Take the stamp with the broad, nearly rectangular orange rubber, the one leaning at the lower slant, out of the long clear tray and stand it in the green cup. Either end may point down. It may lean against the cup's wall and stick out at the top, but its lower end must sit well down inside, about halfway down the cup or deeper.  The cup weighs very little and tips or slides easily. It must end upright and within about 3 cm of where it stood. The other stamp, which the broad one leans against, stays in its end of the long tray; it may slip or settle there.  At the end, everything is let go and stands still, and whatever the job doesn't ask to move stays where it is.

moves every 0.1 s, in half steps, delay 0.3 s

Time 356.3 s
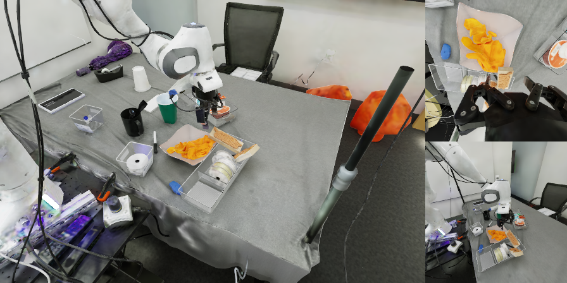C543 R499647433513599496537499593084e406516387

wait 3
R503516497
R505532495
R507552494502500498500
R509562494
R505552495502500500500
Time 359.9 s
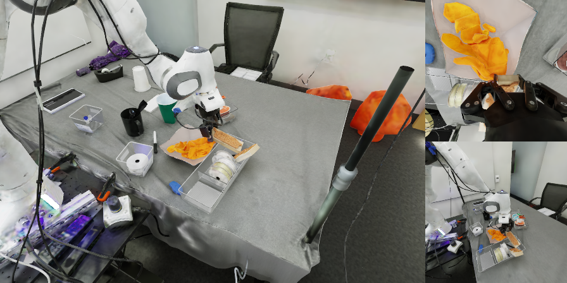C543 R502663432514599498537496593053e413524392

R485442495
R478412493
R465374498504502509490
R449346499508502519490
R435342511514504534490
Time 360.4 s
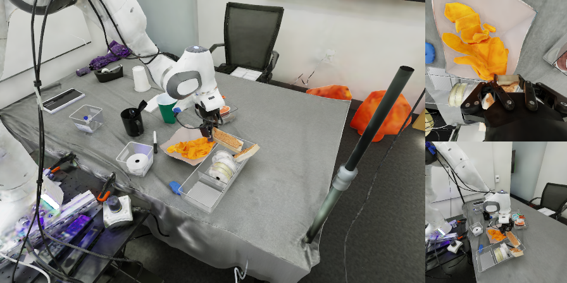C543 R502662432514599498537497593053e413523391

R425348521518504543490
R424364534521504548490
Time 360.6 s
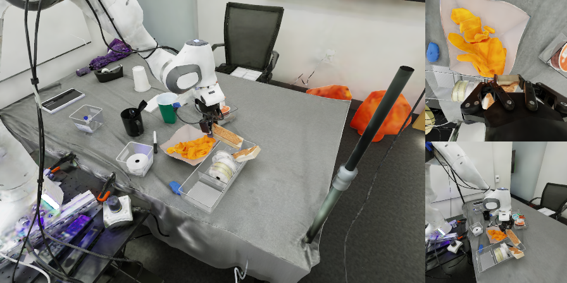C543 R501656433512599499537497593053e410520390

R425380542522504550490
R425396550520506551490
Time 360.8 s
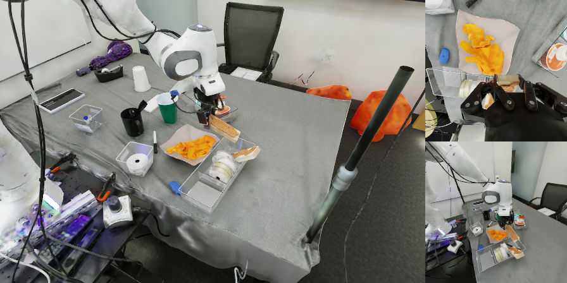C543 R497646434504600502538497593053e407516386

R424404554520506551490
R424412561518506551490
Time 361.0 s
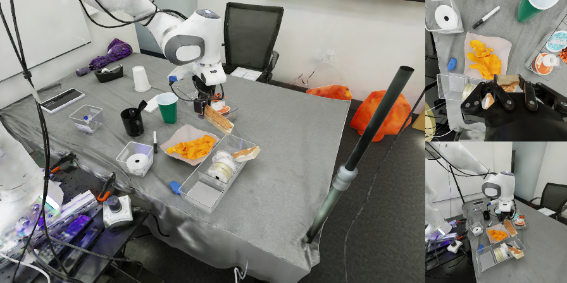C543 R492636438491599508539496592053e405514383

R424418564518506551490
R430430563515504550490
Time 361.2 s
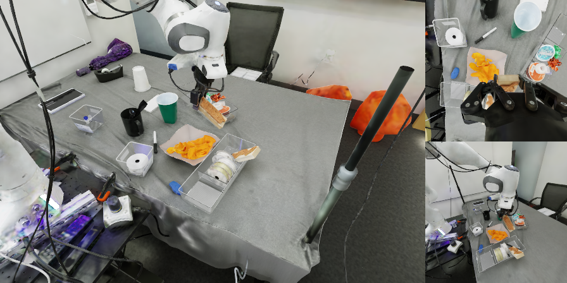C543 R486629442478597514540496591053e405513382

R436440562515504546490
R449454547511504539490
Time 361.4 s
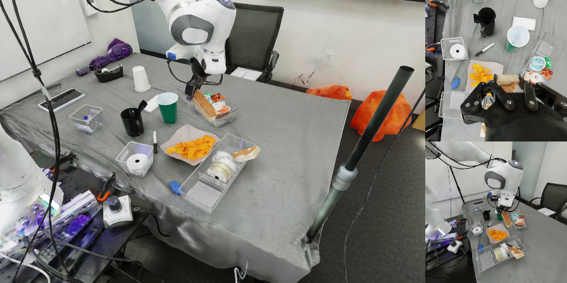C543 R482625446469593518541496591053e405513381

R449460547508506537490
R443460548509506539490
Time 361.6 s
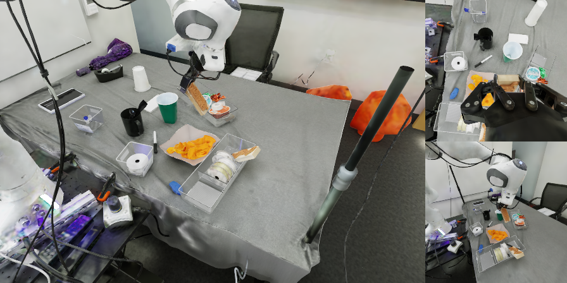C543 R475619453455586524542496591053e408515382

R448462541506506536490
R444464543507506537490
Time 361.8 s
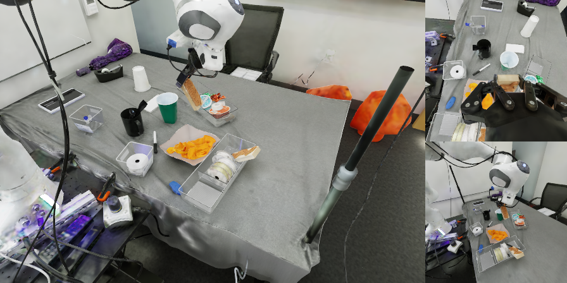C543 R471616458448580528543496590052e410517383

R439464549505506542490
R449468538502506536490
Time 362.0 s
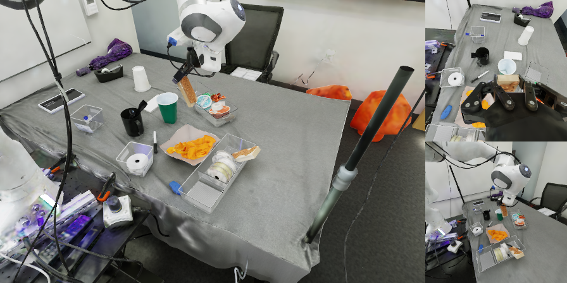C543 R467615462441574532543496590052e411518384

R451474536501506533490
R456478531499506531490
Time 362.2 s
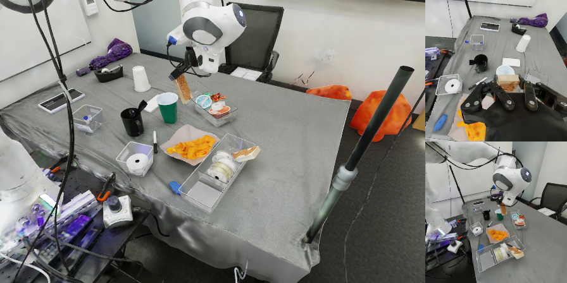C543 R463613467435568535543495590052e413520385

R457478526498506527490
R460480521495506522490
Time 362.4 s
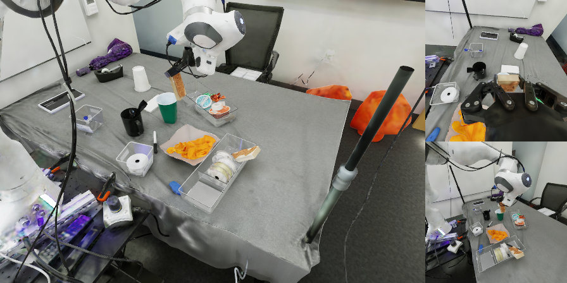C543 R459612471430561537544496590052e415522386

R464480514492504518490
R469478509491504514490
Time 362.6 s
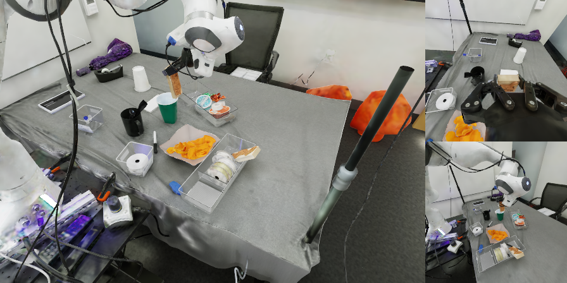C543 R456612474427555539545496589052e416523387

R473478506491504512490
R474480504490504510490
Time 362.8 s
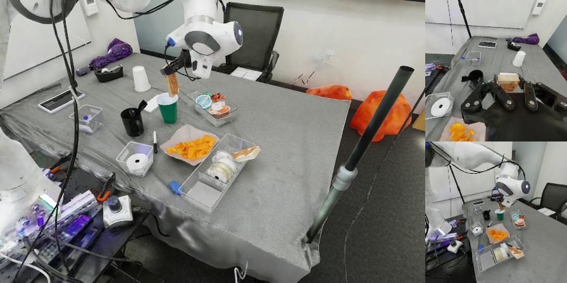C543 R454613477425552540545496589052e417524387

R479480499488504509490
R477484497488504509490
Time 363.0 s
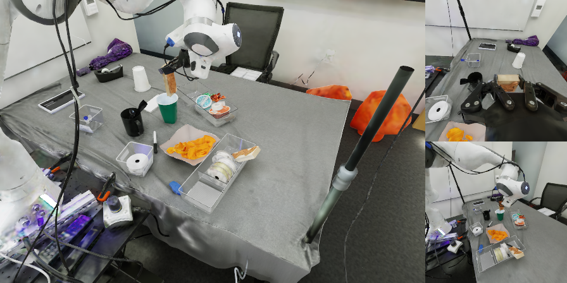C543 R452613478424550541545496589052e417525388

R475486499487504507490
R474486502487504507490
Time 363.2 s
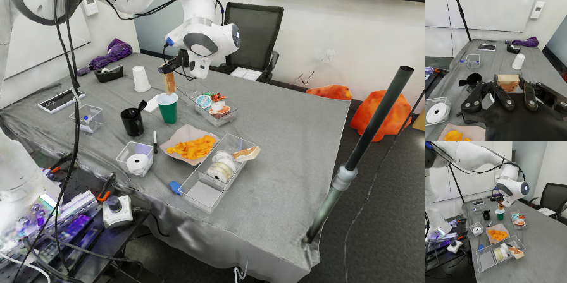C543 R451613479423549541545496589052e417525388

R477488499487504507490
R481488496487504505490
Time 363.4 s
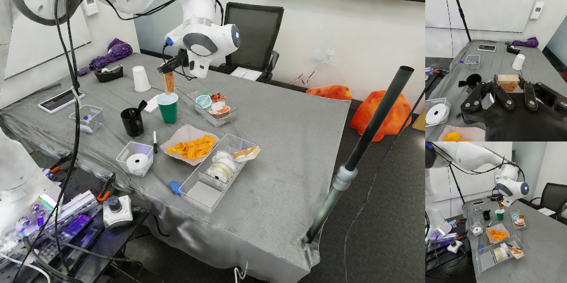C543 R451612480423549541545496589052e417525388

R484488493487504505490
R486486491487504505490
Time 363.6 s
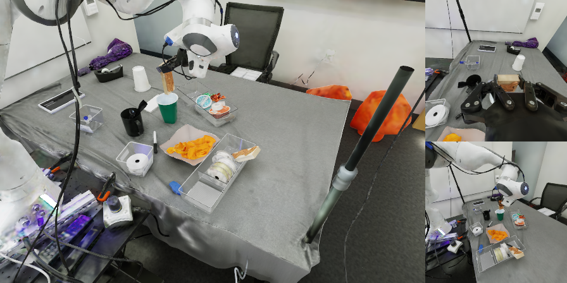C543 R450612481423548541545496589052e417525388

R486486491487504505490
R486486491487504505490
